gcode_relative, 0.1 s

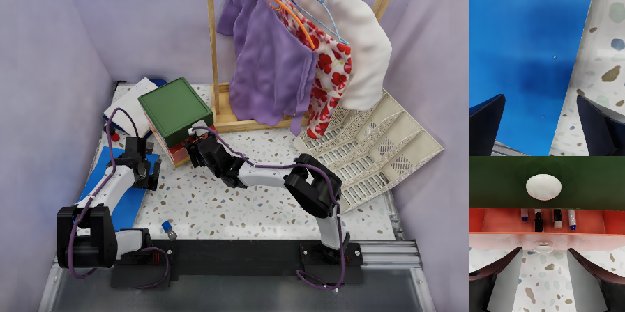R 341 141 119, 77 53 -36, 57 -82 1, 55. L 228 357 53, 35 27 -90, -2 -96 -29, 86. Camera -167 11 968, 49 0 -87, 0 -100 0

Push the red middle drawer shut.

T1 G91 G1 X2.2 Y1.7 Z0.0 A0.0 B0.0 C0.0 S56.2
T2 G91 G1 X-0.3 Y-0.1 Z-2.7 A0.0 B0.1 C-0.2 S86.8
